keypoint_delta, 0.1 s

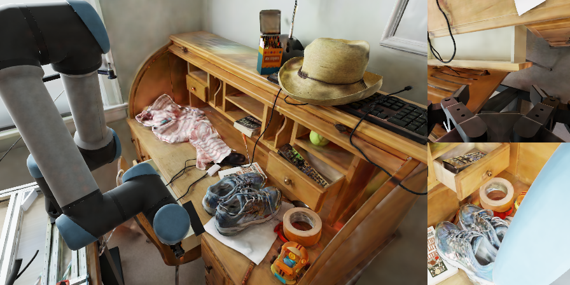R -137 676 449, -18 86 48, 46 50 -73, 85. Camera 856, 0 58 81, 100 0 0

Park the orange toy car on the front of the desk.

R533441480504525483517503467
